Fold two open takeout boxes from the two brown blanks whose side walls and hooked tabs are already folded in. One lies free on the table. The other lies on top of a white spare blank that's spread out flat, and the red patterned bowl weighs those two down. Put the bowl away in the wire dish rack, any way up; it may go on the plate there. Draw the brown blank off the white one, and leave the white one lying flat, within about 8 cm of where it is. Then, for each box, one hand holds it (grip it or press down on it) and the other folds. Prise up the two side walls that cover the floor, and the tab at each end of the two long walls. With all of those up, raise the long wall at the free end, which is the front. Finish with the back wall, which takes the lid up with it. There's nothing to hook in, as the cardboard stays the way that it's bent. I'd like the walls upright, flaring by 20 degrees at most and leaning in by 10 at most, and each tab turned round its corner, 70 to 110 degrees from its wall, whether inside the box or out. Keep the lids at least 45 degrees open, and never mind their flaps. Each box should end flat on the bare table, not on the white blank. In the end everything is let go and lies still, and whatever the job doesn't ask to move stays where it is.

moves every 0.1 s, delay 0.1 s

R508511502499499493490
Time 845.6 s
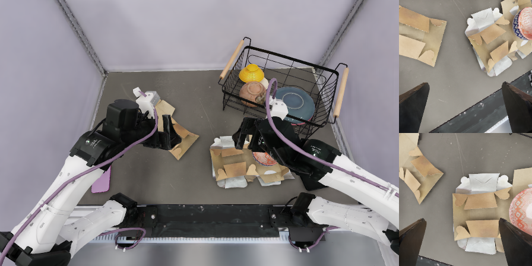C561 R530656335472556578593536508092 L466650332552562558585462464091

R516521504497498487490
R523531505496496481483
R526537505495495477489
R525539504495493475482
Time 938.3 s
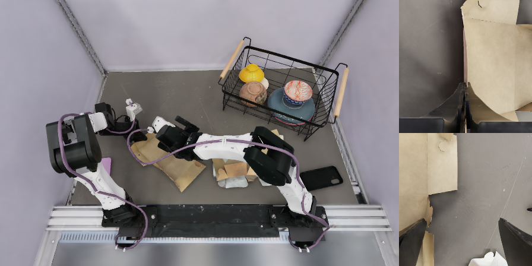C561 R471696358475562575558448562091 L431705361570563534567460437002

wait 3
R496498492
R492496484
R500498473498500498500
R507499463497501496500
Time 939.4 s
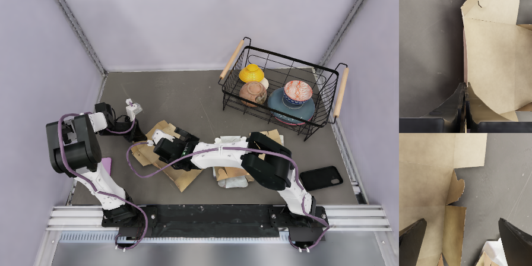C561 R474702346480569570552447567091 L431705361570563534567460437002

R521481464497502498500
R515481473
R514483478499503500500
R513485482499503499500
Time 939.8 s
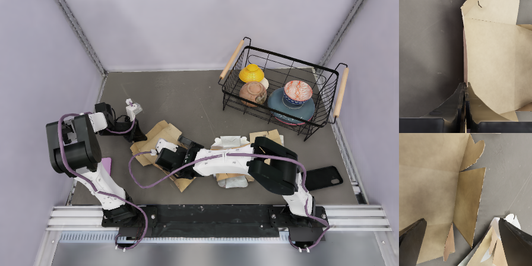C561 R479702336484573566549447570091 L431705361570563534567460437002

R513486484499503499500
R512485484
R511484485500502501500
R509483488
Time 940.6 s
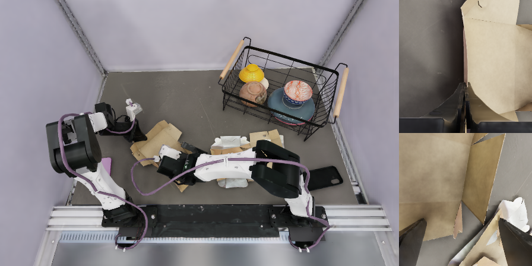C561 R484703330489576564547448571091 L431705361570563534567460437002

R503490499502501504500
R502489499502501504500
R502489499502501504500
R502489499502501503500
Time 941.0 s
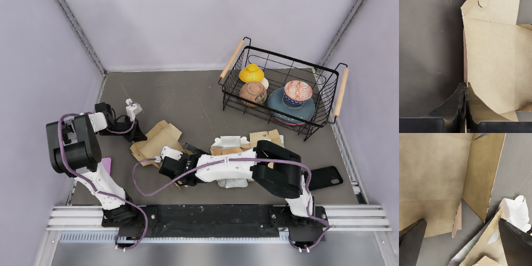C561 R484704330489576564548448571091 L431705361570563534567460437002

R502489499502501503500
R502489499502501503500
R502489499502501503500
R501490499502501502500
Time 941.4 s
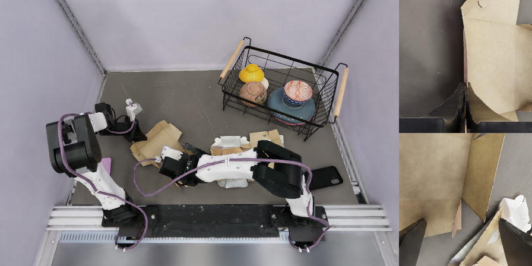C561 R485704329489576564548448571091 L431705361570563534567460437002

R498490500502501503500
R497492500
R498495500
R499497500
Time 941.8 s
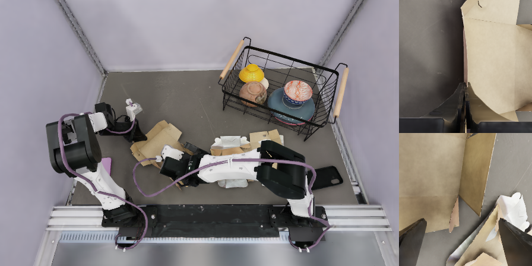C561 R485701329488575565549448570091 L431705361570563534567460437002

R499499500
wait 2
R502501503
R506501506
R509500510
R512500514
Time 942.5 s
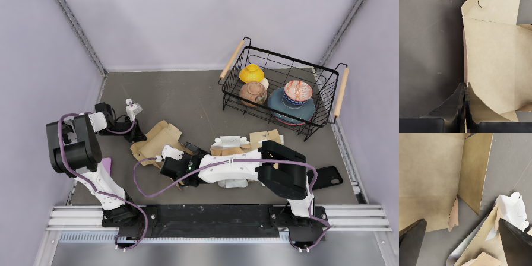C561 R485701329488575565550448569091 L431705361570563534567460437002

R511496516
R511493519
R510490519
R509488517
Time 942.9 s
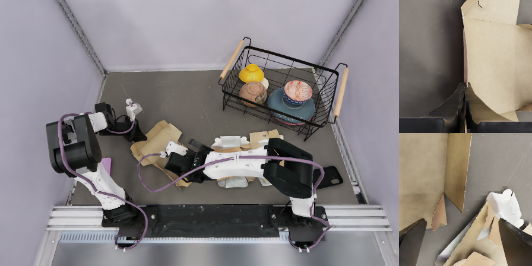C561 R489699333489574567551447568091 L431705361570563534567460437002

R508492514498497499500
R507497511497497499500
R506502508497496499500
R505505505496496498500
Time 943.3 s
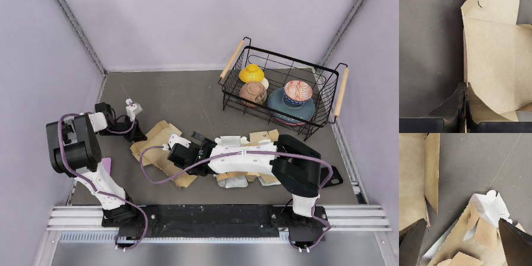C561 R492695338489573568552446566091 L431705361570563534567460437002

R502505502496496499500
R499504501497497500500
R498504501497497500500
R499504501497497500500
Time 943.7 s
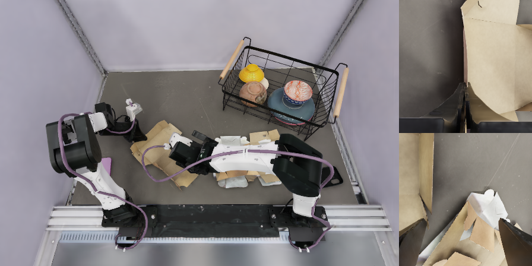C561 R493695338489573567551446567091 L431705361570563534567460437002

R499503501497497500500
R499503501497498500500
R499502501
R499502500
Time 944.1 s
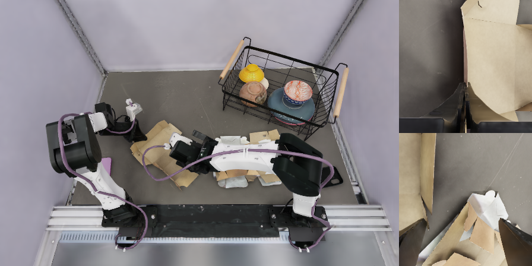C561 R493696338488575566550447569091 L431705361570563534567460437002

hold
hold
hold
hold
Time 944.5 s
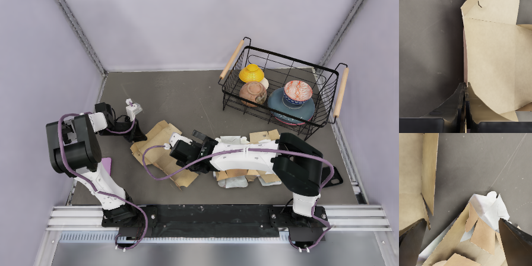C561 R493696338487575565549448570091 L431705361570563534567460437002

R490499495
R481497489
R480501487498500506500
R483507486496501511500
R492518485493501514500
R496520486491501517500
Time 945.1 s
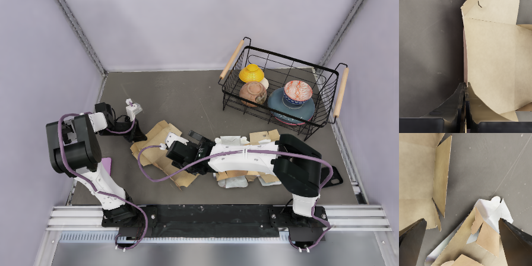C561 R488695336483575564552452571091 L431705361570563534567460437002

R493514486491501521500
R487506488492502525500
R485505494494502521500
R486508497496502515500
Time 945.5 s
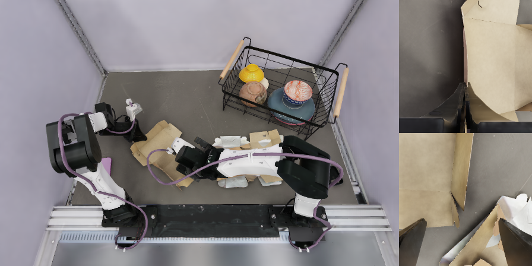C561 R489701331472577557557465575091 L431705361570563534567460437002

R488507499498502509500
R491509499499502506500
R495512499499502503500
R497514498
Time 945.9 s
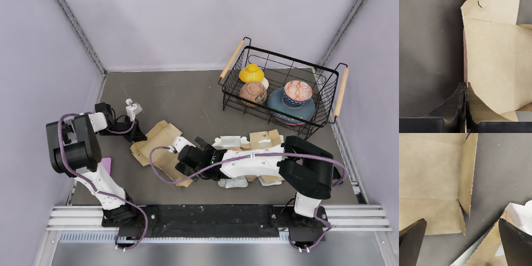C561 R487702332465574557560471574091 L431705361570563534567460437002

R499516497
R500519497
R501521497
R501521497497501499500
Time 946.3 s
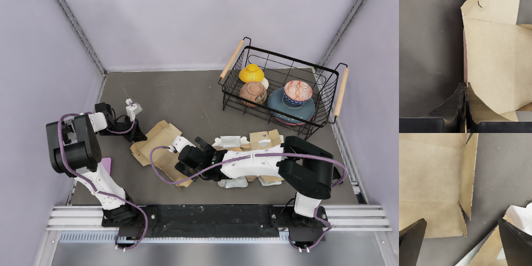C561 R486702332464573558561472574091 L431705361570563534567460437002

R501519497497501499500
R501517497
R501515497
R501515498498501498500
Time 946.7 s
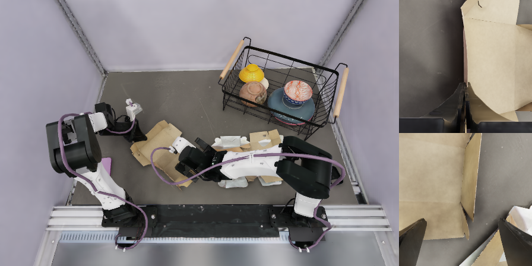C561 R486703331463573557561473574091 L431705361570563534567460437002

R501515498498501498500
R502514498498501498500
R501509498
R501505499
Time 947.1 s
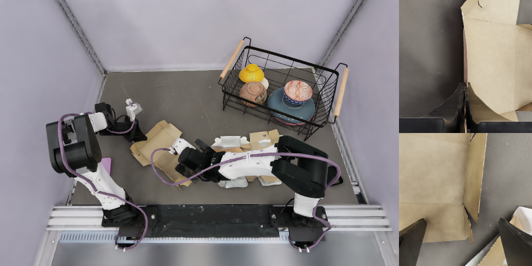C561 R486706331464574556561473574091 L431705361570563534567460437002

R502504499
R502504499
R502504498
R502505499 L500494500
R502505499 L499487501
R502505499 L499477500
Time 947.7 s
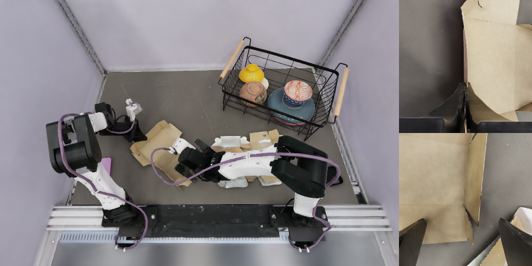C561 R486706331464574557562474574091 L431705361570563534567460437002

R503505498 L500468500
R503505498 L502458497
R503505498 L504453496
R503505498 L507451493
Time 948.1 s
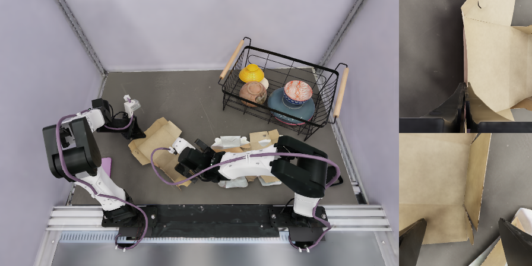C561 R485706331463574557562474574091 L431697360570563534567459437002

R504505498 L510450491
R505505498 L512451488
R505505498499500497500 L515451487
R505505498499500497500 L513463490
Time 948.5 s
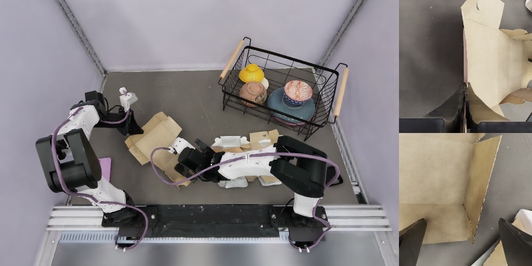C561 R485706332463573557562474574091 L433683357570563534567459438002

R505505498499500497500 L514464488
R505505498499500497500 L516465487
R505505498499500497500 L514470489
R505505498499500497500 L517467486
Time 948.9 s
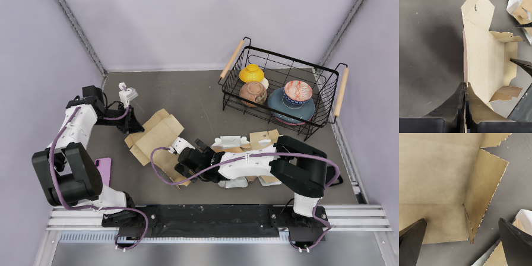C561 R485706332463573557562474574091 L437673353570563534567459438002

R505505498499499497500 L518468485
R505505498499499497500 L514474488
R506505498499499497500 L514476488
R506505498499499496500 L512479490
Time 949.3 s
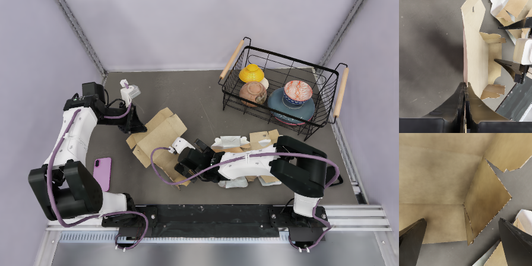C561 R485706332463573557563475574091 L442665349570563533566458438002

R506505497499499496500 L512481491
R507505497499499496500 L509485494
R507505497499499496500 L507487495
R507505498499499496500 L506489497
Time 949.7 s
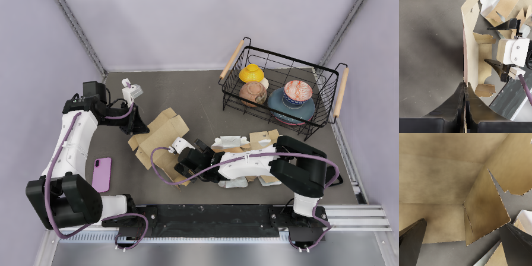C561 R484706332462573557563475574091 L446661345571562533566458438002

R507505498499499496500 L506489497
R507505498499499496500 L506489497
R507504498499499496500 L505489498
R506504497499500496500 L504490498
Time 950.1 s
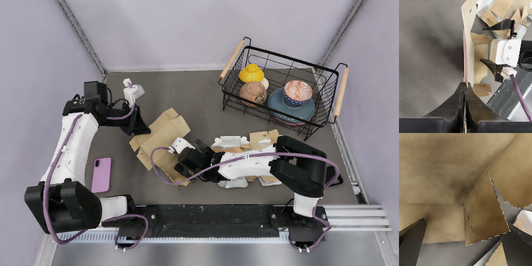C561 R484706332462573557563475574091 L448659343571562533566458438002

R506504497499500496500 L504490498
R506504498499500497500 L503491498502499502499
R505503499499500497500 L502492500502499502499
R505503499499500497500 L500493501503499502498
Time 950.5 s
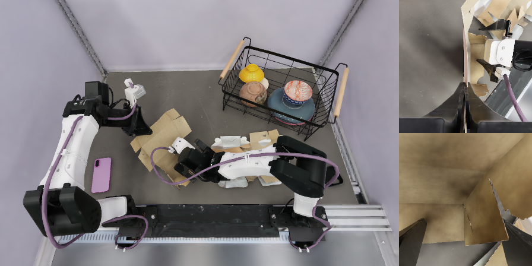C561 R484706332462573557563475574091 L450658342571562532566457438002

R505504498499500497500 L499494502503499502499
R505504498499500497500 L499494503503499503498
R505503498499500497500 L499494503503499503498
R505503498499500497500 L499494503503499503499
R505503498500500497500 L498495503503499502498
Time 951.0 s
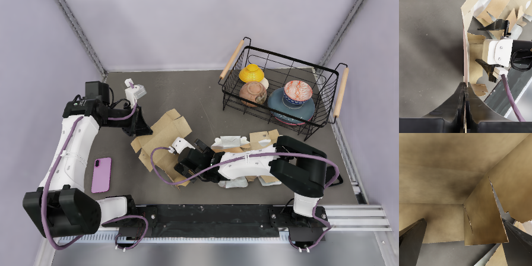C561 R484706332462573557563475574091 L450657342571562532566457438002

R505503498500500497500 L497496503
R506504498499499496500 L497497504
R506504499499500496500 L498497504
R507504499499500496500 L499498503
